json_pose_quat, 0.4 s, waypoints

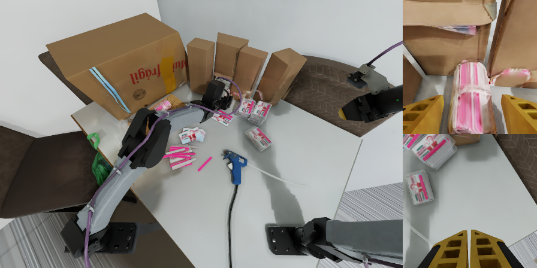R 331 -424 219, 36 14 -92, 34 -94 -1, 0. L 590 -102 37, 81 -41 -42, -45 -89 0, 62. Camera 61 -2 547, 51 1 -86, 1 -100 0
{"right": {"position": [0.331, -0.424, 0.219], "rotation": [0.039, -0.965, -0.168, -0.195], "gripper": 0.000}, "left": {"position": [0.590, -0.102, 0.037], "rotation": [0.126, 0.821, -0.196, 0.522], "gripper": 0.062}}

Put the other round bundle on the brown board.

{"right": {"rotation": [0.037, -0.965, -0.168, -0.197]}, "left": {"position": [0.587, -0.098, 0.026], "rotation": [0.119, 0.834, -0.196, 0.502], "gripper": 0.063}}
